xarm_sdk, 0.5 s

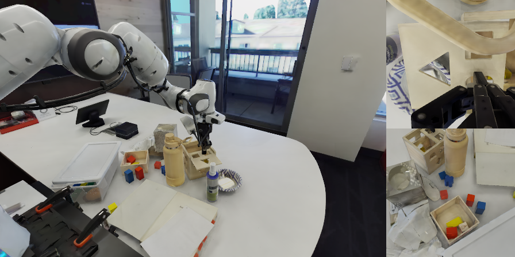R 700 -196 141, -4 0 -100, 69 73 -2, 0. Camera 16 -546 658, 77 46 -45, 50 -86 -2
arm.set_servo_cartesian([700.2, -195.6, 141.4, -178.6, -1.9, 136.6])
arm.set_gripper_position(0)

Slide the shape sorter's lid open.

arm.set_servo_cartesian([674.5, -213.0, 134.6, -179.1, -2.4, 138.1])
